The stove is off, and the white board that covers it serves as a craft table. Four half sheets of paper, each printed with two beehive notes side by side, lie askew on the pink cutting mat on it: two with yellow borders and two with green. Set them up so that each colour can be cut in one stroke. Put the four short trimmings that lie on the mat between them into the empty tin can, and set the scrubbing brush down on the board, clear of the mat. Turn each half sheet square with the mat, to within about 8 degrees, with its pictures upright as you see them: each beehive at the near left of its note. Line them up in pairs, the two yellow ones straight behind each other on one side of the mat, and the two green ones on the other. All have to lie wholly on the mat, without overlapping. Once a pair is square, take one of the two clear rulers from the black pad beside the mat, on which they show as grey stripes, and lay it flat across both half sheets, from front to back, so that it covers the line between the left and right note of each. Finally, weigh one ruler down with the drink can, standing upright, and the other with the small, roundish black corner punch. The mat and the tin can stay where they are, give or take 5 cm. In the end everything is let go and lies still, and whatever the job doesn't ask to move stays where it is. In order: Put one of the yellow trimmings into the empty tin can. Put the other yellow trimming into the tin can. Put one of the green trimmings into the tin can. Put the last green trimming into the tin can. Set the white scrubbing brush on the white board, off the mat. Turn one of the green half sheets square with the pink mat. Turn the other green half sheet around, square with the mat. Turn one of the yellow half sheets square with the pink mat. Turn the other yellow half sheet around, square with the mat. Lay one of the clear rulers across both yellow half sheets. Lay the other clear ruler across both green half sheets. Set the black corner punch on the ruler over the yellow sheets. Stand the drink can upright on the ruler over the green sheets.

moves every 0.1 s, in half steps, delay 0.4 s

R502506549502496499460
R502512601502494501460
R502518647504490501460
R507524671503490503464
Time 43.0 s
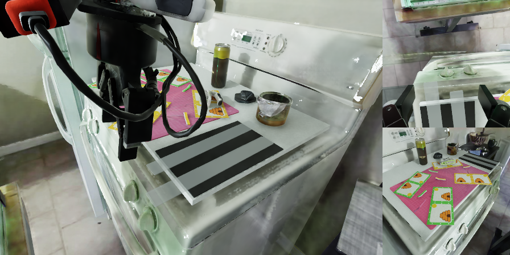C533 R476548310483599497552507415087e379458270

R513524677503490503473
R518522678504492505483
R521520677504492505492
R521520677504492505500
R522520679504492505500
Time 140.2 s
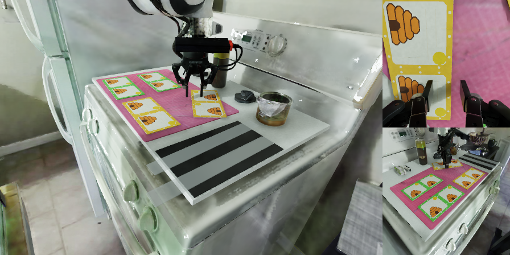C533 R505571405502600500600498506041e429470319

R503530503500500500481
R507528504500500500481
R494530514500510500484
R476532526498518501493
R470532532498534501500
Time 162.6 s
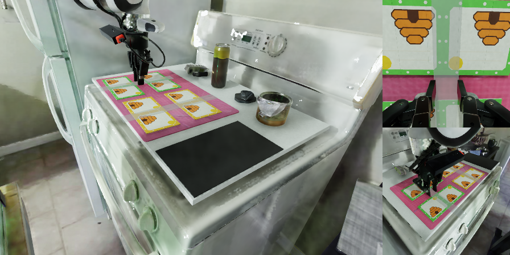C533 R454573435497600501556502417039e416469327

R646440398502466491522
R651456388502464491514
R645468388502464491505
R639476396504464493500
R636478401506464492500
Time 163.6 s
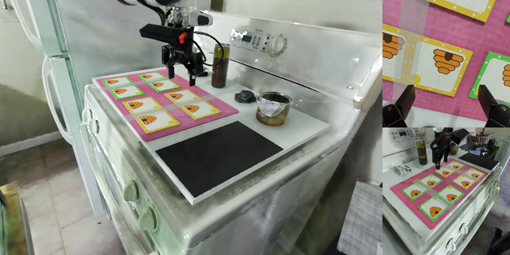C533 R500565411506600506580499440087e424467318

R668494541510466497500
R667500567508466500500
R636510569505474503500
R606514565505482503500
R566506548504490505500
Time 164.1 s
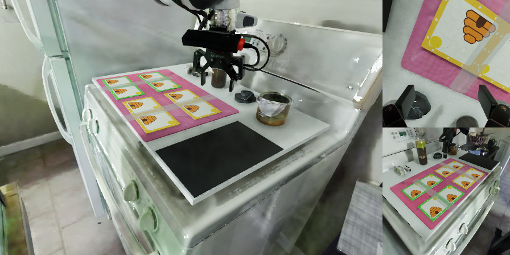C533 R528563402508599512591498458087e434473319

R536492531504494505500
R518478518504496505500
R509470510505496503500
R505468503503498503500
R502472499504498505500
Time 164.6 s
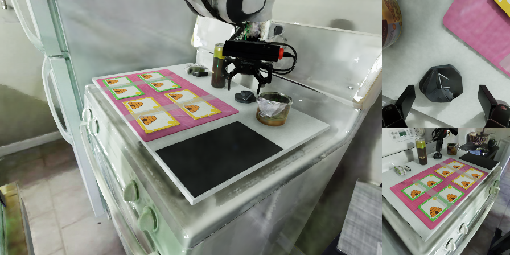C533 R545569410507599513594498467087e447488327

R502478499
R502488499
hold
R499504502
R499506502
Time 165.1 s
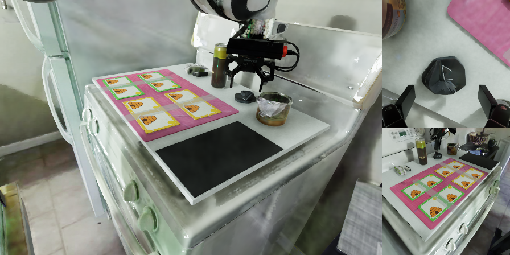C533 R546566411506599515595499468087e449491328

hold
hold
hold
hold
hold
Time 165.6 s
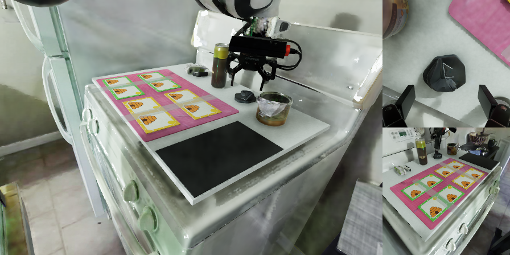C533 R547566412505599516595501468087e450492328

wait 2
R498514499
R498530501
R498530501
R500538500
R501538502
R501536502
R501528502
R501524502
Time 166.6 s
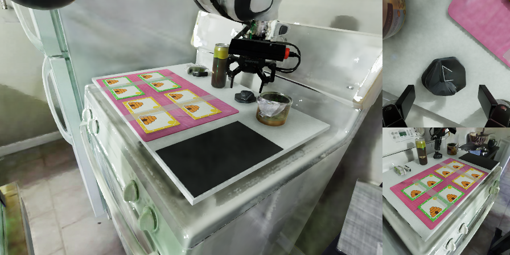C533 R546569411504599515595501468087e451493328

R501522502
R501524502
R504522505
R504520507
R504516507
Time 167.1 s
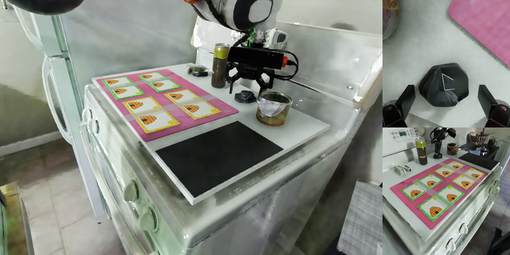C533 R547573411504599515595501468087e451494328

R504510505
R504506505501500496460
R504504505503500495460
R501504502501500496460
R495504497499500498460
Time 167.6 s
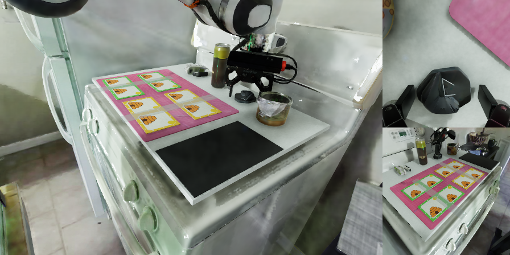C533 R547575411503599515595501468087e451495329

R490506495498500501460
R490506495498500501460
R490506495498500501460
R490506495
R490506495
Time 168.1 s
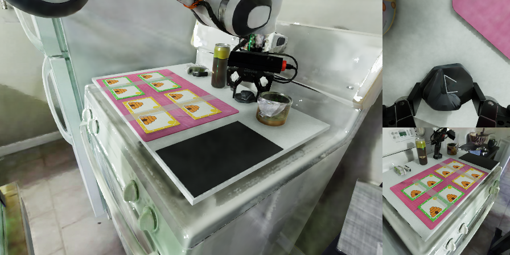C533 R548575413505599516595500468070e451495329

R490506495
R492506494
R490506495
R492506494
R492506494
R490466495
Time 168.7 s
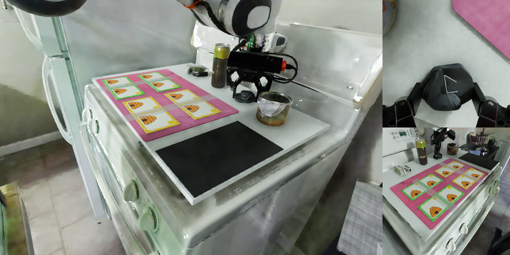C533 R548575413506599516595500468070e451494328

R490426495
R466390485498506501490
R447362474498516501490
R405386452498530501490
R366426432497542503490
R339474417495550504490
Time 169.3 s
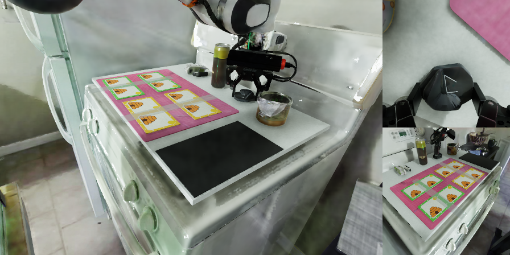C533 R547571413506598516595500469070e448490327

R329506410496554501490
R327522404496554499490
R328526401495554497490
R331524403497554497490
R334520406498554494490
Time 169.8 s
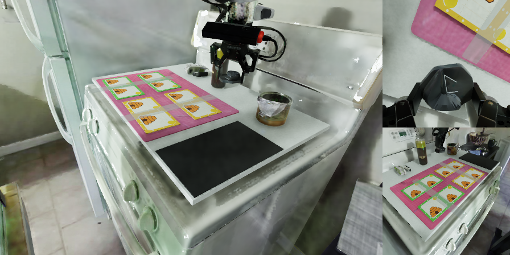C533 R527559408507599515586502449070e435474320

R362526417498546494490
R387534430500538494490
R432522451500526494490
R468506470500516494490
R494490487500508494490
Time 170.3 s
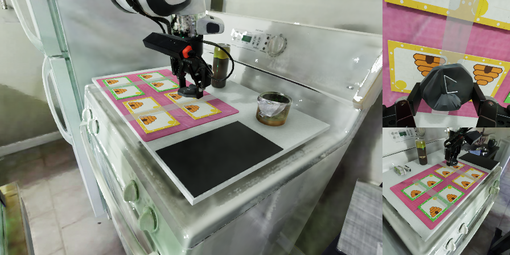C533 R497568395510599510566501425070e418461308

R507480496501506496490
R510480499501504496490
R511480501499504496490
R510484499
R508488500
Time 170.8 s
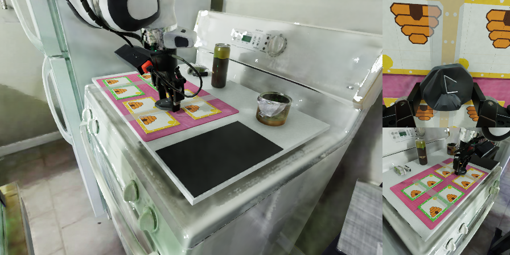C533 R487573389512599509558501419070e411457302

R506494500
R504498501
hold
hold
hold
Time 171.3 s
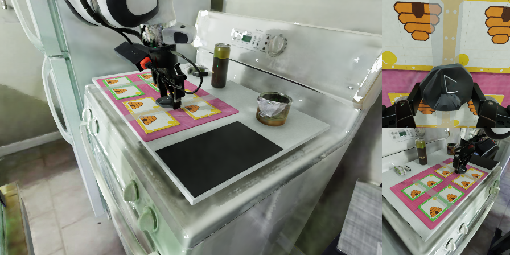C533 R488570389514599510557500418070e410457301

hold
hold
R501504502
R501504502
hold
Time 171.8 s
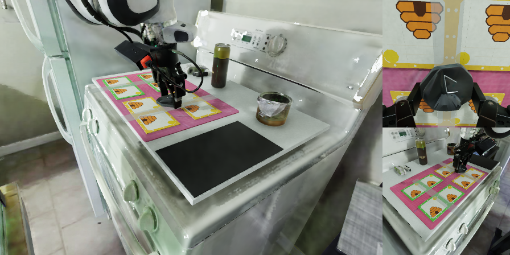C533 R488570389514599509557500418070e410457301

hold
hold
hold
hold
hold
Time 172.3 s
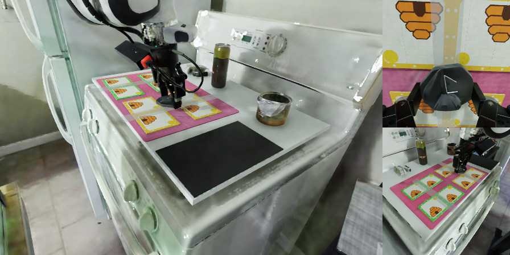C533 R488570389513599509557500418070e410457301

R500506500
R500512500
R500520500
R500524500
R502520501
R503514503
R503508503503500497518
R503506503503500497518
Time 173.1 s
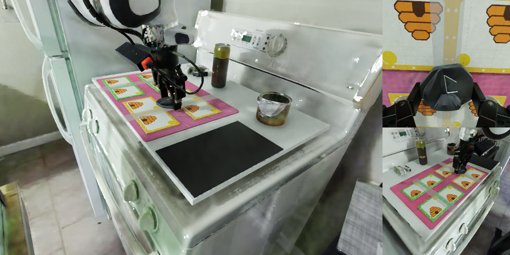C533 R488572389513599508557499418070e411457302

R503466503503500497518
R502426501503500497512
R516394520503496497500
R527372538503494495500
R547372563505488495500
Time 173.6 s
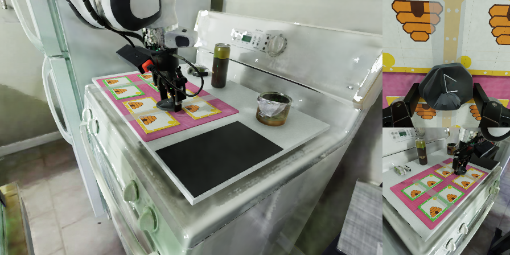C533 R488573389513599508557499418084e411458302

R562384584505484495500
R574396599505480495500
R582408612503478495500
R587414621503478495500
R588416627503478497500
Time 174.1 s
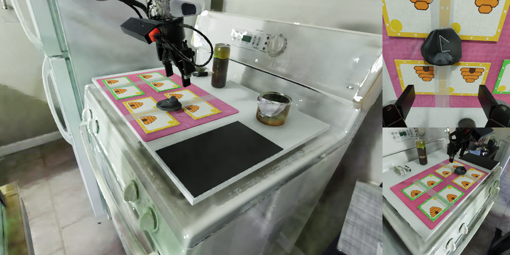C533 R495552398518598513559500419087e411458302

R595434635505476496500
R599450642507476496500
R593488636508476498500
R584520628508478500500
R556526594507484502500
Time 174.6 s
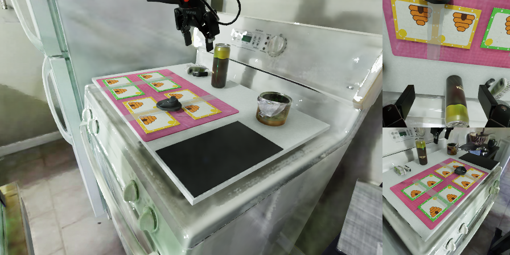C533 R511534417523596519568498427087e420464313

R528516563505488503500
R507498538503490503500
R493484525504492505500
R486480516504492505500
R485482513502492506500
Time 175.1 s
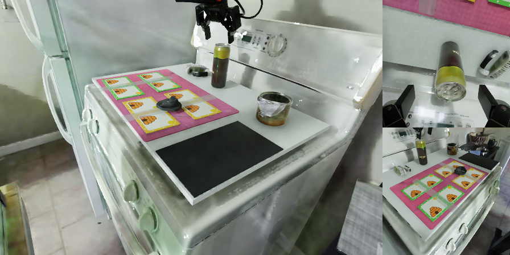C533 R526537434525594523574497433087e432475326

R488490510501494504500
R491498507
R495504505
R499506502
R501504502
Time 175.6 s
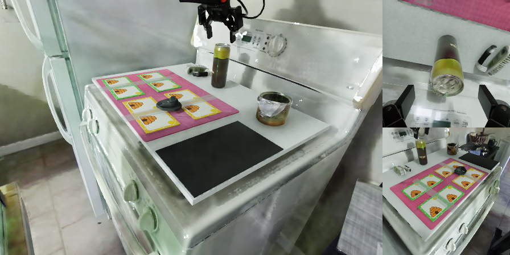C533 R525534436523594525576499435087e434478328

hold
hold
hold
hold
hold
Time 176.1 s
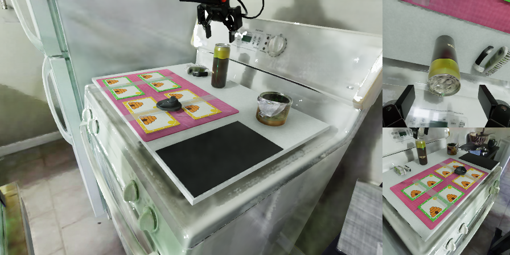C533 R525535437522594526576500436087e434479329

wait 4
R504518501
R507534504
R508536506
R509542508
R512538511
R512534513
R512530511
R511522509
R511518509
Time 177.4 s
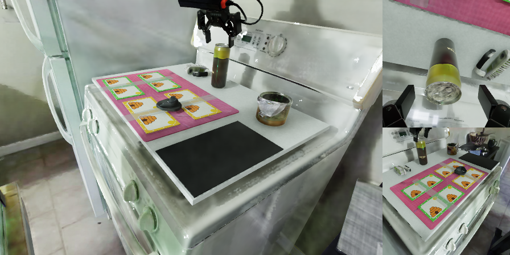C533 R525540438521595524576500436087e435480330

R511518509
R511518509
R509514510
R509510508
R508504506503502497460
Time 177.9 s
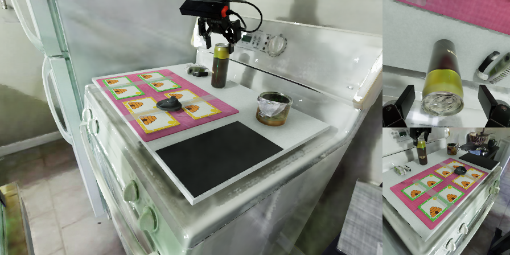C533 R526544439521595524576500436087e436482331

R508502506503502497460
R507504504503502497460
R505508505503502497460
R503508503503502497460
R501508504503502497460
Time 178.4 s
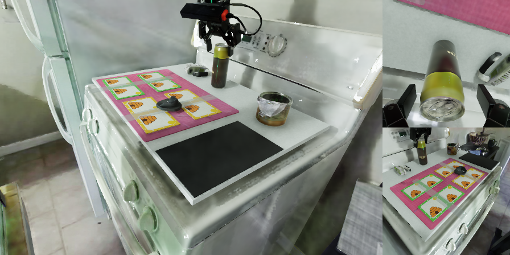C533 R526546439521595524576500436075e436482332

R501508504503502497460
R501508504503502497460
R501508504
R501508504
R501510502
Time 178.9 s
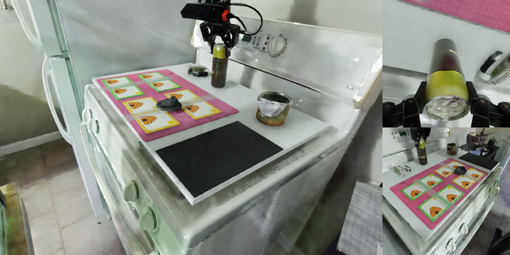C533 R527546439521595525576500435057e436482332

R498510501
R498510501
R498510499
R497510497
R495510497
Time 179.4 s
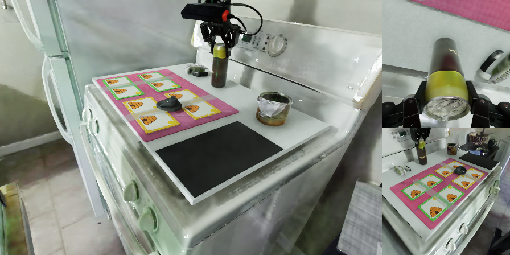C533 R527546440522594526576500435057e436482332

R495510495
R480476495
R467442495498504501490
R438436493498508501490
R415434485498510501490
R402442476498512501490
R395456466496512499490
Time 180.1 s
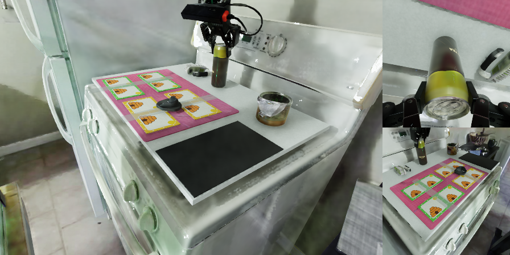C533 R527545441523594526576500435057e435481331

R395468461495514497490
R397476461495514497490
R400480462496514495490
R400480464498512494490
R403480465498512494490
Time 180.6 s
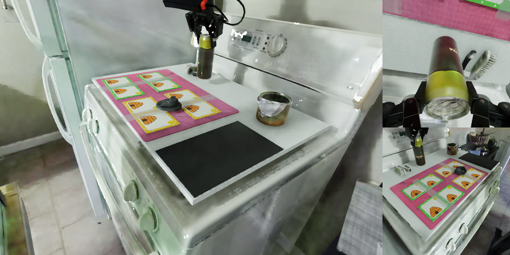C533 R511539443522594526573502431057e428475328

R401478466498512494490
R401478466500512494490
R403478467500512494490
R402478470500512494490
R402478470500512494490
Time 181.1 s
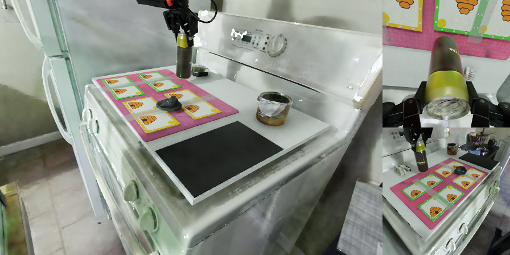C533 R492539441523595522567501426057e419467323

R401478472500512494490
R401480474500512494490
R405480475500510494490
R416482474500510494490
R430488474500508494490
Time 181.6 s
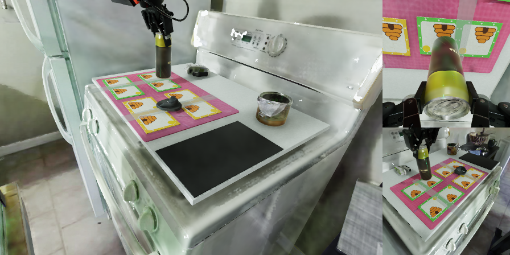C533 R474539439524595520562501421057e412462317

R447492474500508494490
R464492477500506492490
R480496481500504492490
R492500486502502491490
R497500488502500493490
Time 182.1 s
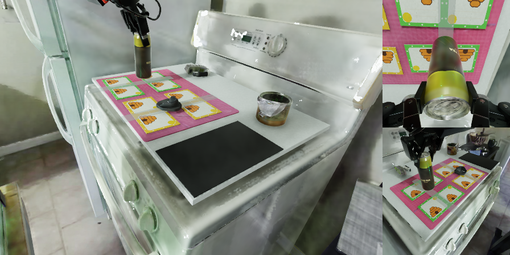C533 R458540438525595519557501418057e407460313

R499496490502500493490
R501494489502500493490
R501498489500500494490
R501498489500500494490
R501502489500500494490
